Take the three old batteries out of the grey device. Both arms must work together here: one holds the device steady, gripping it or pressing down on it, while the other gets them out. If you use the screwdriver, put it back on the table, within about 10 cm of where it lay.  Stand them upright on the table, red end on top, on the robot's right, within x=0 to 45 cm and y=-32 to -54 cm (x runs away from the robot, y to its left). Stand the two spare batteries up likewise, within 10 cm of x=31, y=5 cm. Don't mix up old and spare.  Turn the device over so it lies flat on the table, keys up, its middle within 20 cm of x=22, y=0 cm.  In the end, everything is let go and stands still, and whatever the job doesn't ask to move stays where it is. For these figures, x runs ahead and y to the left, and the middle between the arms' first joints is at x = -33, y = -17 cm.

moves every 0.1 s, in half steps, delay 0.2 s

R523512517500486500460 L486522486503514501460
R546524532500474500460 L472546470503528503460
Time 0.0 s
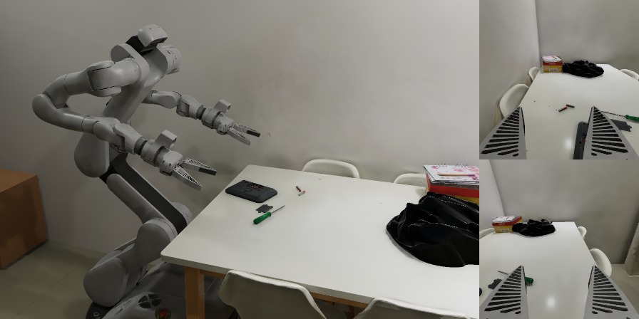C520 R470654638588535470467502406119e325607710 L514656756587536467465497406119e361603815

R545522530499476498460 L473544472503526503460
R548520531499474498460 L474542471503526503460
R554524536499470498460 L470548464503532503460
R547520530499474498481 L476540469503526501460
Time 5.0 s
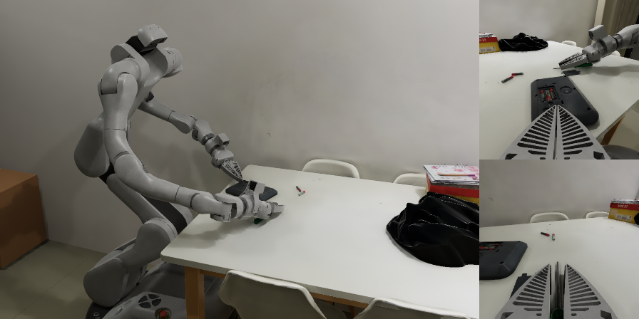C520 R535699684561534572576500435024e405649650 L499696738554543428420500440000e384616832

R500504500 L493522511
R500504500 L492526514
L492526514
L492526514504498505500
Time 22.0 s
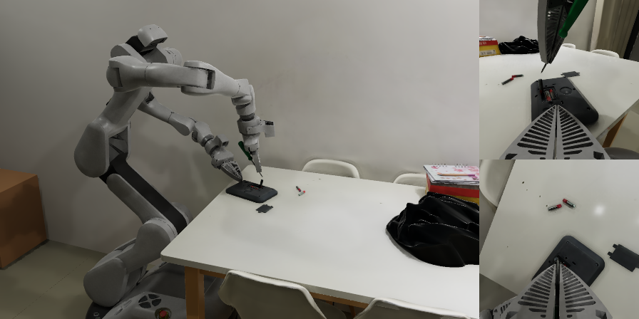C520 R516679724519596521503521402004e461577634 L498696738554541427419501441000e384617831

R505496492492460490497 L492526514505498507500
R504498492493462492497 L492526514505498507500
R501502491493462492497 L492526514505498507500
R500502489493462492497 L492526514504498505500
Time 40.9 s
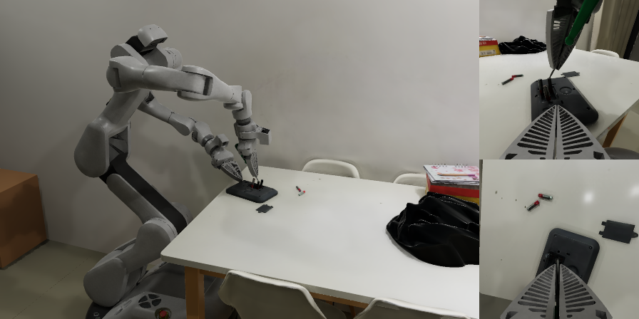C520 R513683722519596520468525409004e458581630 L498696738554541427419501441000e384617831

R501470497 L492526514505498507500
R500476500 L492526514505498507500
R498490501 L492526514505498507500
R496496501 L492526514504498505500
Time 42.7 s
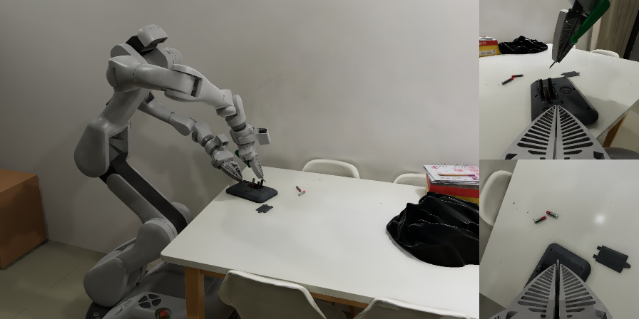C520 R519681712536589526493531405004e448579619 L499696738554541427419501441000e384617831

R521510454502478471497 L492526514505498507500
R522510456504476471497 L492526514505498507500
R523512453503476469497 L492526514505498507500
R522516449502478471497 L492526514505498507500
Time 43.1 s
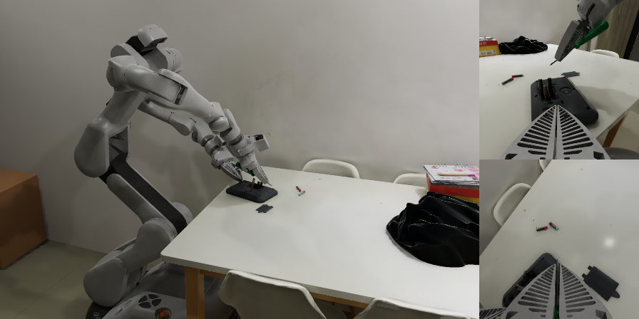C520 R523683704550579535516531406004e436580610 L498696738554541427419501441000e384617831

R524514451502480471497 L492526514505498507500
R526514450504480471497 L492526514504498505500
R522516449504480471497e449540489 L492526514504498505500
R521518447502478470497e457544494 L492526514505498507500
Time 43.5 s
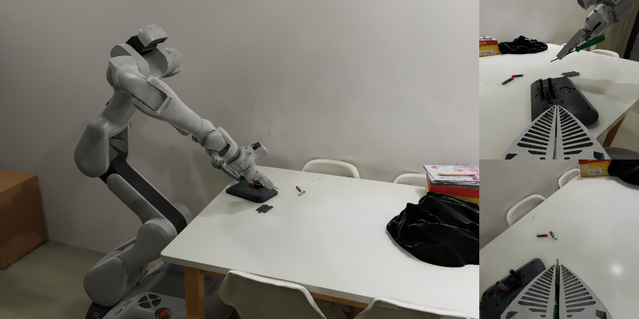C520 R528684696558568544537527411004e426583605 L499696738554541427419501441000e384617831

R519522448502478471497 L492526514505498507500
R518526455502478471497 L492526514505498507500
R515528460502478470497 L492526514504498505500
R506540476502478471497 L492526514504498505500
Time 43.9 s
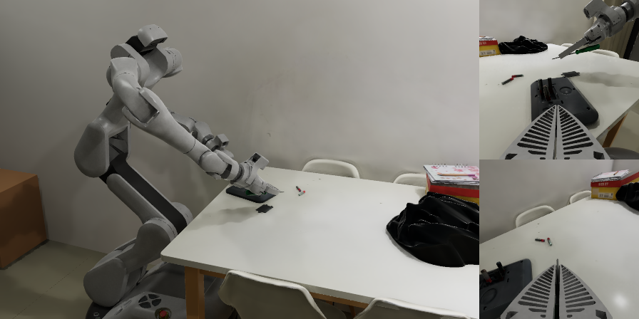C520 R533686686563552557558517420004e418592604 L499696738554541427419501441000e384617831

R498548490502480476497 L492526514505498507500
R492544501503484484497 L492526514505498507500
R491536503502488489497 L492526514505498507500
R491532505500490489497 L492526514505498507500
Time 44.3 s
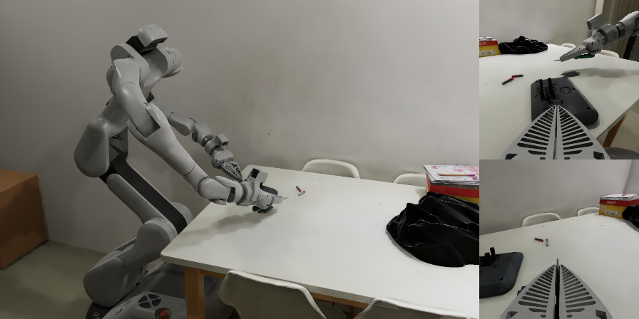C520 R536692681564539566570505429004e419603608 L498696738554541427419501441000e384617831

R489530506499492492497 L492526514505498507500
R490524508500492494497 L492526514504498505500
R492514507500494496497 L492526514504498505500
R493514505 L492526514504498505500
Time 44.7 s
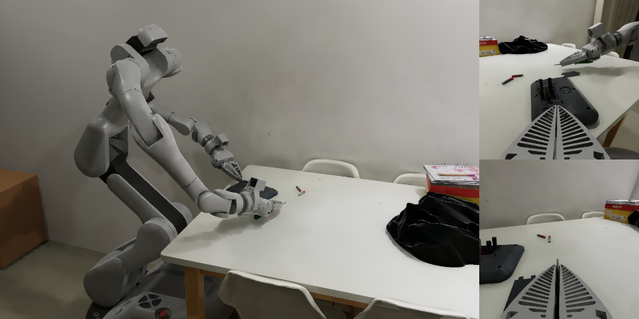C520 R536696681562535570575500433004e421611612 L499696738554541427419501441000e384617831

R495514504 L492526514505498507500
R497514503 L492526514505498507500
R495510504 L492526514505498507500
R495508504 L492526514505498507500
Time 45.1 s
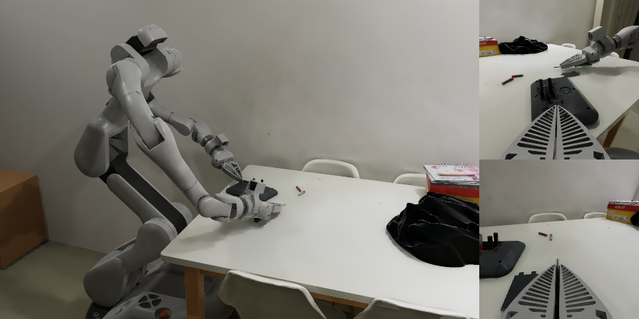C520 R536699681562534571576499434004e421614614 L498696738554541427419501441000e384617831

R497508503 L492526514505498507500
R497506503 L492526514504498505500
R495504504 L492526514504498505500
R495502504 L492526514505498507500
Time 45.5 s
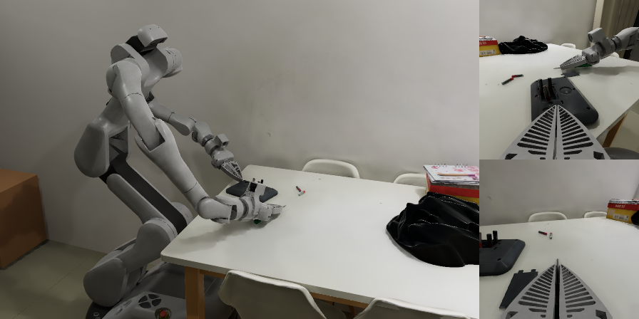C520 R536700681562534571576499434004e421615615 L499696738554541427419501441000e384617831

R496502501 L492526512505498507500
R496502501 L492526514505498507500
R497502503 L492526514504498505500
L492526514504498505500
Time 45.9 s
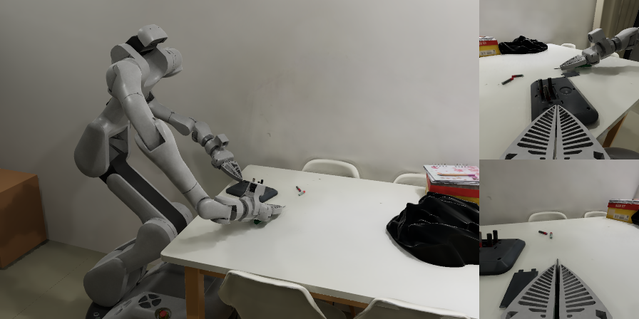C520 R535700681562534571576499435004e421615615 L499696738554541427419501441000e384617831

L492526514505498507500
L492526512505498507500
L492526514505498507500
L492526514504498505500
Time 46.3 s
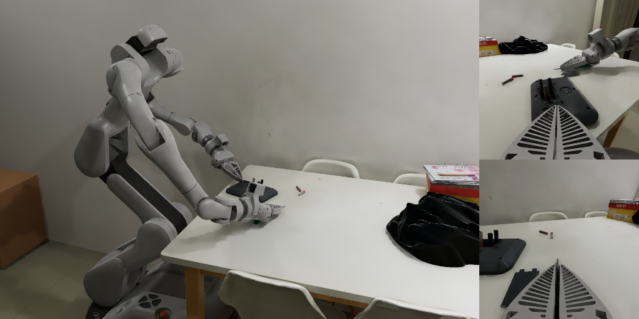C520 R535701682562534571576499435004e421616615 L499696738554541427419501441000e384617831

L492526514504498505500
R500500500500500500523 L492526514505498507500
R500500500500500500523 L492526512505498507500
R500500500500500500518 L492526512505498507500
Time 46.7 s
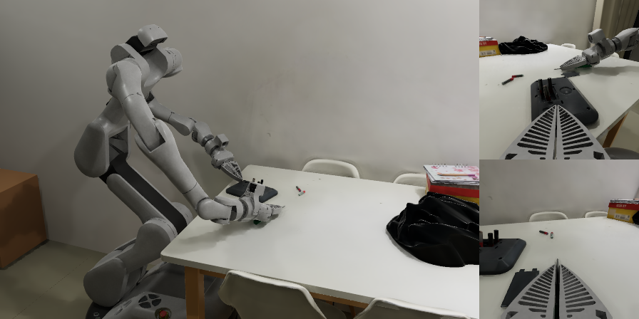C520 R535701682562534571576499435006e421616615 L498696738554541427419501441000e384617831

L492526514505498507500
L492526514504498505500
L492526514504498505500
L492526514505498507500
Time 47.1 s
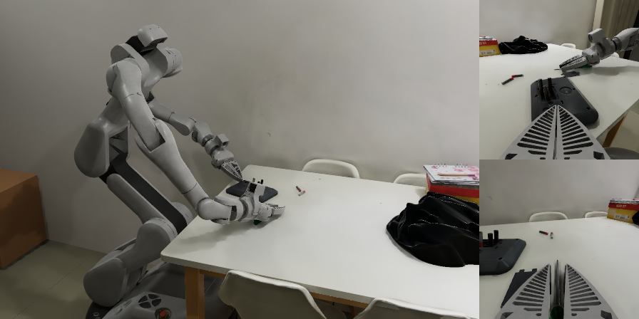C520 R535700682562533571576499435025e421616615 L499696738554541427419501441000e384617831

L492526514505498507500
L492526514505498507500
R498482501 L492526514504498505500
R498462501 L492526514504498505500
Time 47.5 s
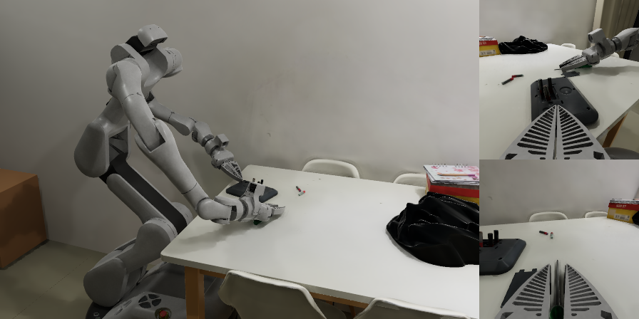C520 R535700682562533571576499435025e421615615 L499696738554541427419501441000e384617831

R485456516 L492526514505498507500
R470458534496500501500 L492526514505498507500
R475470531 L492526514505498507500
R478472532 L492526514505498507500
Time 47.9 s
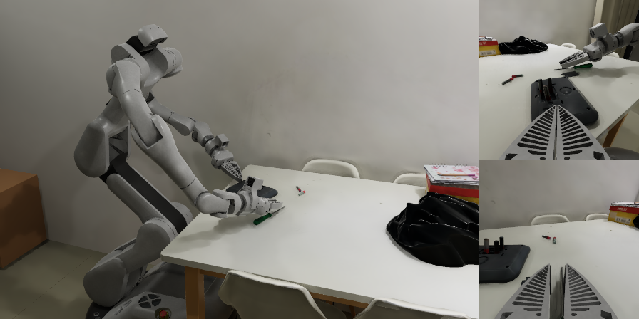C520 R532695685561534571576500435025e420610611 L499696738554541427419501441000e384617831

R465482543498498501500 L492526514505498507500
R454482553497498503500 L492526514504498505500
R458480554e471484485 L492526514504498505500
R456478555497500503500e470490488 L492526514504498505500
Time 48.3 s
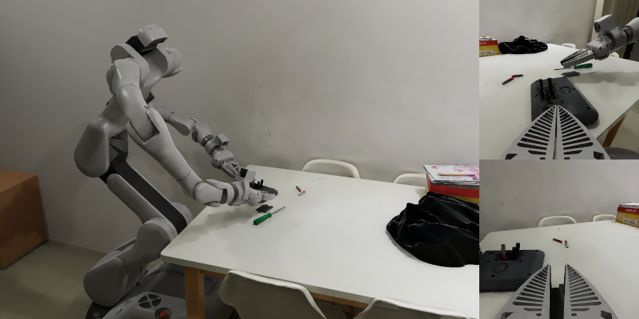C520 R525691693560536572577500436025e417604607 L499696738554541427419501441000e384617831

R453486551497500503500 L492526514505498507500
R452486554497498503500 L492526512505498507500
R455484557 L492526514505498507500
R460484553496498501500 L492526514505498507500
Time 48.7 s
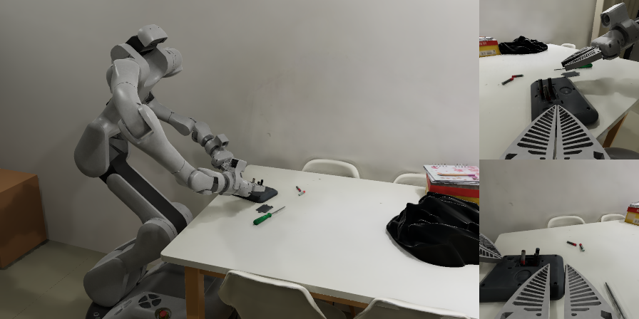C520 R516688704559538571577500436025e413601605 L498696738554541427419501441000e384617831

R480502550 L492526514505498507500
R502516546e518526515 L492526514504498505500
R504516533e513526512 L492526514504498505500
R501526521 L492526514504498505500
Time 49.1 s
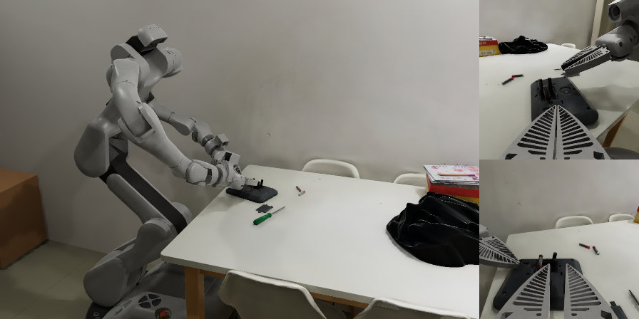C520 R511686715558540571578499437025e413601605 L499696738554541427419501441000e384617831

R513524517 L492526512505498507500
R515522518 L492526512505498507500
R509514512 L492526514505498507500
R508508510 L492526514505498507500
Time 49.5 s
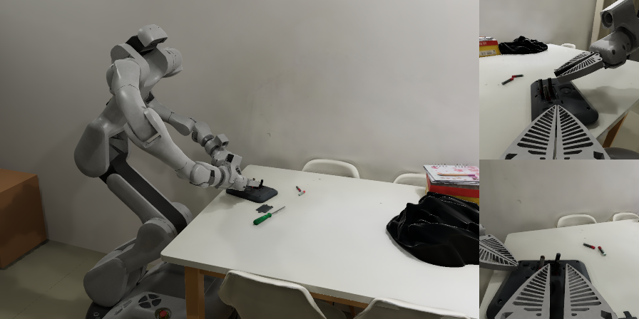C520 R513690719557540571578499438025e416605608 L499696738554541427419501441000e384617831

R512506508 L492526514505498507500
R512506508 L492526514504498505500
R507504506 L492526514504498505500
R506502504 L492526514504498505500
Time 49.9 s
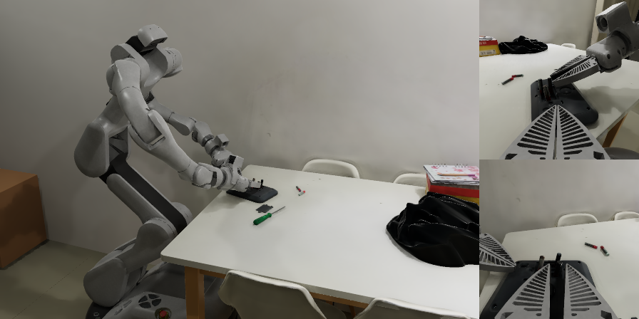C520 R514692722557540571578499438025e419607609 L499696738554541427419501441000e384617831

R508502505 L492526514505498507500
R508504505 L492526514505498507500
R508506505 L492526514505498507500
R508506504 L492526514505498507500
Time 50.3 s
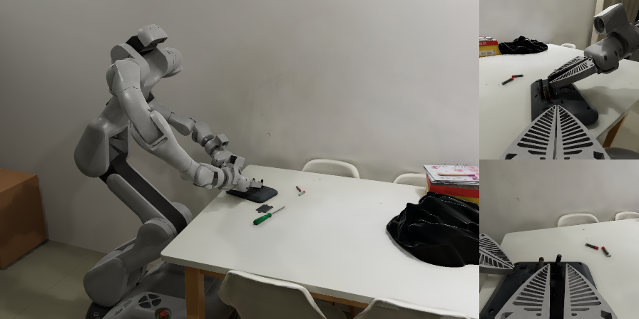C520 R515693723557540571578499438025e420608610 L498696738554541427419501441000e384617831

R504502500 L492526514505498507500
L492526514504498505500
L492526514504498505500
L492526514505498507500
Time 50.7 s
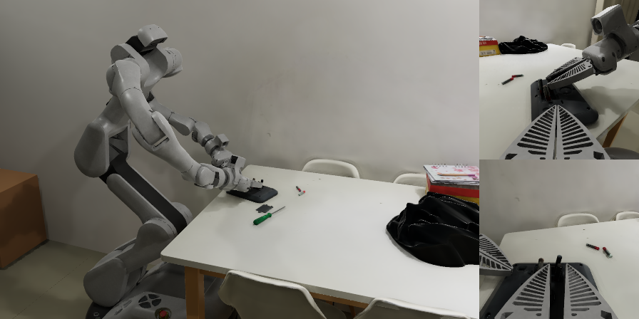C520 R516693724557540572578499438025e421609611 L499696738554541427419501441000e384617831

L492526514505498507500
L492526514505498507500
L492526514505498507500
L492526514504498505500
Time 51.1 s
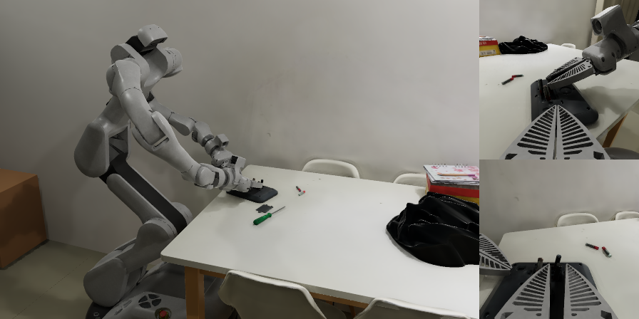C520 R516693724558540571578499437025e421609611 L499696738554541427419501441000e384617831

R500500500500500500475 L492526514504498505500
R500500500500500500475 L492526514505498507500
R502500499500500500490 L492526512505498507500
R505500496500502500492 L492526514505498507500
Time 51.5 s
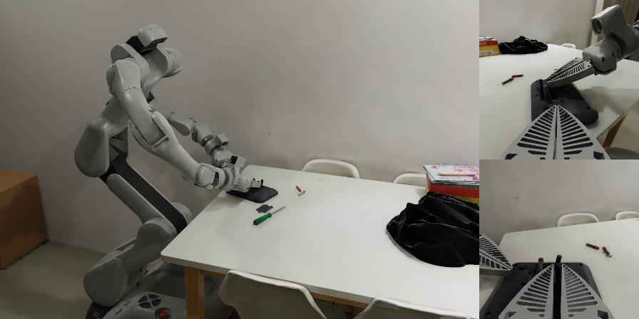C520 R516693724557540571578500438010e421609611 L498696738554541427419501441000e384617831

R505500496500502500492 L492526514504498505500
R505500496500502500492 L492526514504498505500
R505500496 L492526514505498507500
R505500496 L492526514505498507500
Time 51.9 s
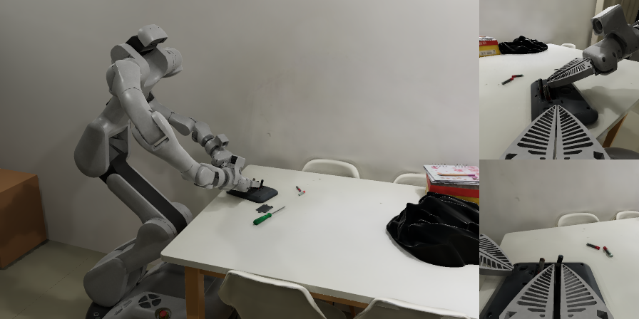C520 R515693724557540571578500438008e421609611 L499696738554541427419501441000e384617831

R505484496498500501492 L492526514505498507500
R505468496 L492526514505498507500
R503450484489500506492 L492526514504498505500
R500446470481500511492 L492526514504498505500
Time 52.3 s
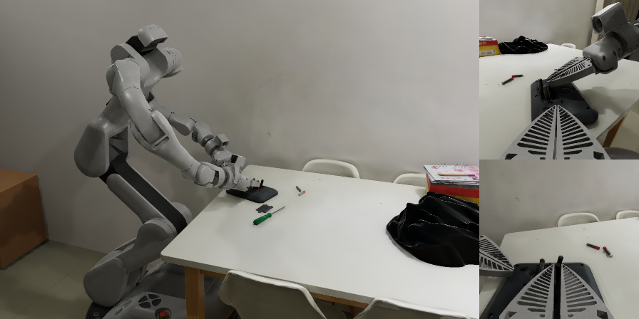C520 R515692724557541571578500438008e421607610 L499696738554541427420501441000e384617831

R498462449475498513492 L492526514505498507500
R498486430473496514492 L492526514505498507500
R495498436479496512492e486460484 L492526514505498507500
R495498436479498512492e487468488 L492526514504498505500
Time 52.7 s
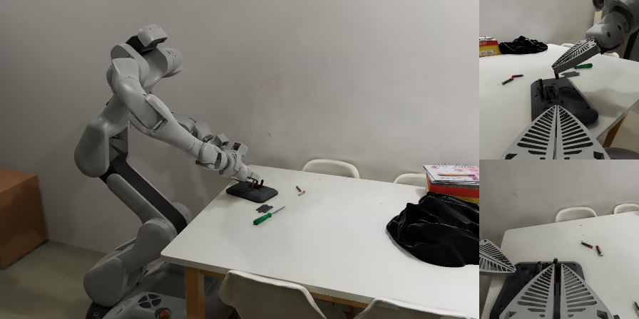C520 R514685717552555565578499438008e421595606 L499696738554541427419501441000e384617831

R488506428477498517492 L492526514504498505500
R494500436480498514492 L492526514505498507500
R497496435479498512492 L492526514505498507500
R491502431478496515492 L492526514505498507500
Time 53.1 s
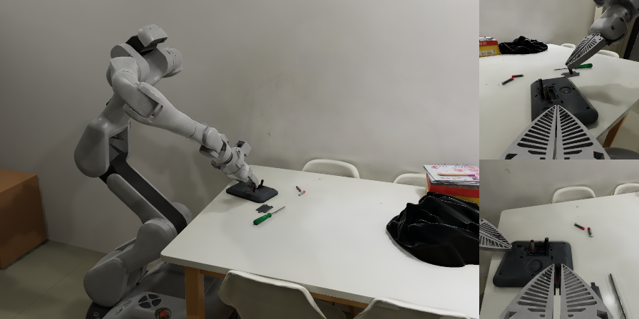C520 R512687705545568557579499439008e420588603 L499696738554541427419501441000e384617831

R492502437480496514492 L492526514505498507500
R495504434478498515492e514478503 L492526514505498507500
R493504428476498515492e519480506 L492526514504498505500
R491506435480498514492 L492526514504498505500
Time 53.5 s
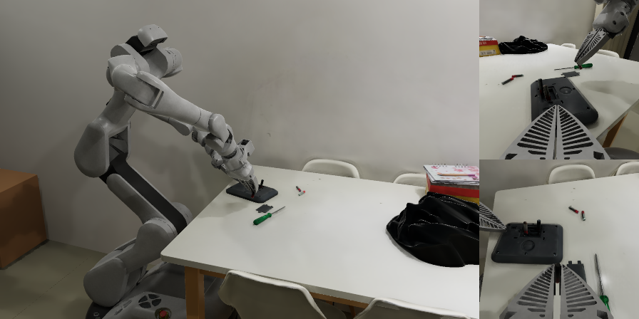C520 R511687691536581546581498441008e422580603 L499696738554541427420501441000e384617831

R491504435480498514492 L492526514504498505500
R493504430476498515492 L492526514505498507500
R495502436478498515492 L492526514505498507500
R494502436478498515492 L492526514505498507500
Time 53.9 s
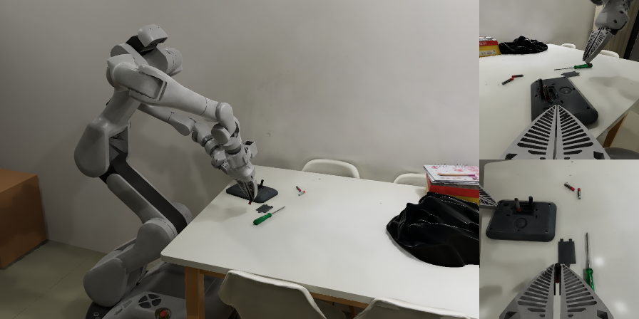C520 R508688677526591533582497442008e427575604 L499696738554541427419501441000e384617831

R491504429476498515492e532488516 L492526512505498507500
R491504435480498514492e529494515 L492526512505498507500
R489508436480498516492 L492526514504498505500
R489510429477498517492 L492526514504498505500
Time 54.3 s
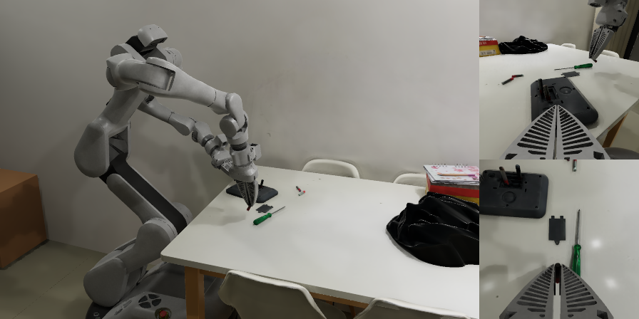C520 R507689664517597519583497444008e433571608 L499696738554541427420501441000e384617831

R495504436478498515492 L492526514504498505500
R495504434478496515492 L492526514505498507500
R493504428476496515492 L492526514505498507500
R495502436480498514492 L492526514505498507500
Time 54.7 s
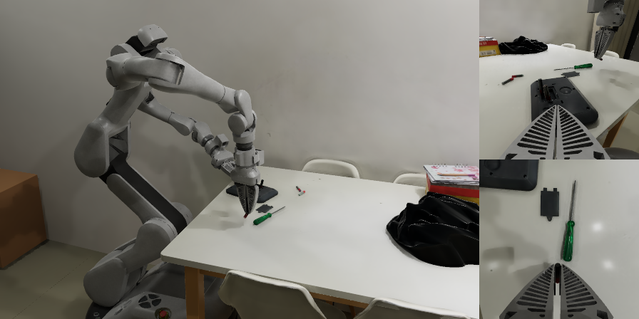C520 R504690651505600504584498445008e440568612 L499696738554541427420501441000e384617831

R494502436478498515492 L492526514505498507500
R493502428476498515492 L492526514505498507500
R494502438480498514492 L492526514504498505500
R496504437480498514492 L492526514504498505500
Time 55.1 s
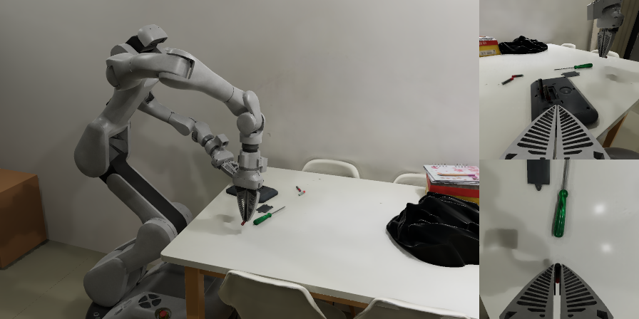C520 R502691638494599489585499447008e447566618 L499696738554541427420501441000e384617831

R494506438478498515492 L492526514505498507500
R493506445480498514492 L492526514505498507500
R496504467488498509492 L492526514505498507500
R499516481493498505492 L492526514504498505500
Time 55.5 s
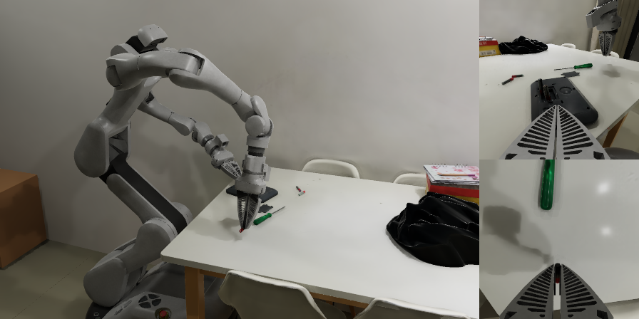C520 R500692625485596475585500448008e453566624 L499696738554541427420501441000e384617831

R498526488 L492526514504498505500
R494528489497498503492 L492526514505498507500
R498522490 L492526514505498507500
R500518496 L492526514505498507500
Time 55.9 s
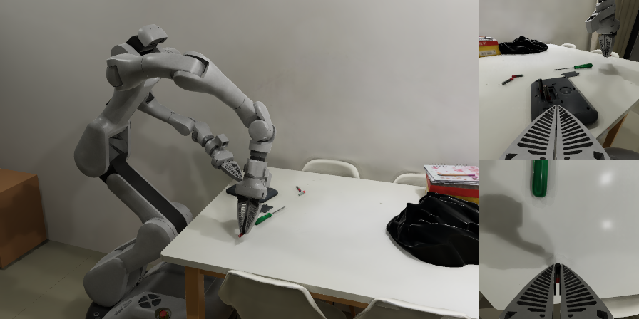C520 R500695621482594470586500448008e455569627 L499696738554541427420501441000e384617831

R501516497 L492526514505498507500
R501516497 L492526514505498507500
R501514497 L492526514504498505500
R501514497e508504510 L492526514504498505500
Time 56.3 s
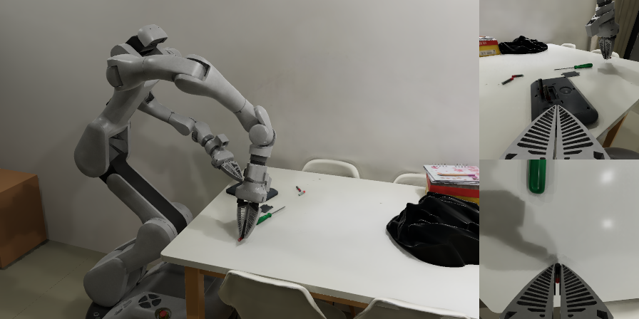C520 R500698620481593469586500448008e456571627 L499696738554541427420501441000e384617831

R504512499e508502510 L492526514504498505500
R506508500 L492526514505498507500
R504506500 L492526514505498507500
R500504500 L492526514505498507500
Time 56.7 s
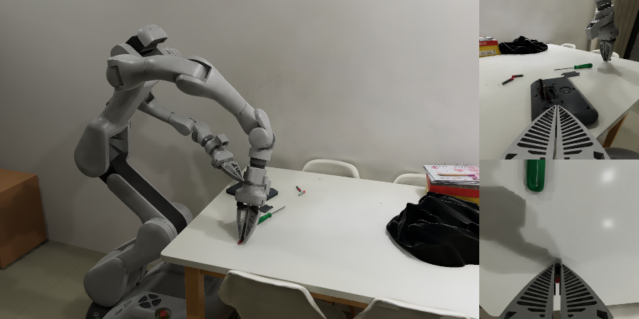C520 R499700620481593469586500449008e456572628 L499696738554541427420501441000e384617831

L492526512505498507500
L492526514505498507500
L492526514504498505500
L492526514504498505500
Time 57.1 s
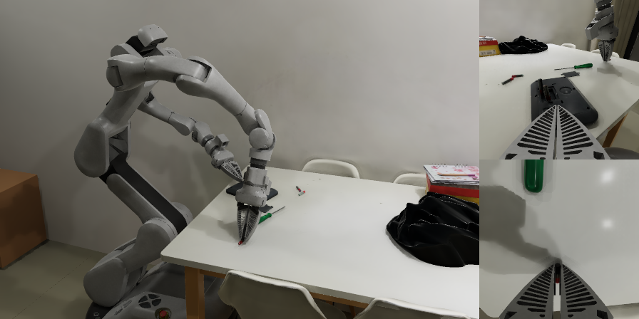C520 R500701620482593469586500449008e457572628 L499696738554541427420501441000e384617831

L492526514505498507500
L492526514505498507500
L492526514505498507500
L492526514504498505500
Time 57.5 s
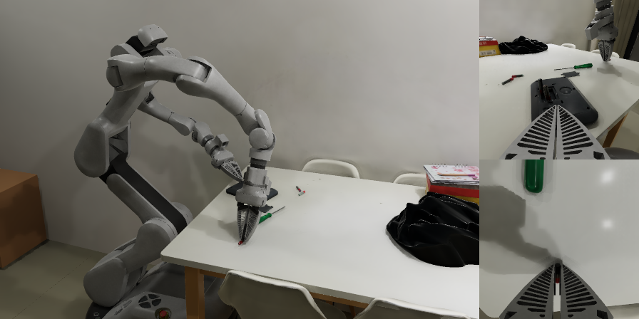C520 R500701620482593469586500449008e457572628 L499696738554541427420501441000e384617831

R500502500498500501516 L492526514504498505500
R500502500498500501516 L492526514505498507500
R498500501500500500515 L492526514505498507500
L492526514505498507500
